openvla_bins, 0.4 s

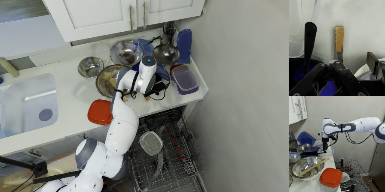R 0 -40 1196, -6 37 93, -89 40 -22, 45. Camera 1187, 1 -46 -89

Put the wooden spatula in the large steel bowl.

130 137 155 135 124 130 132
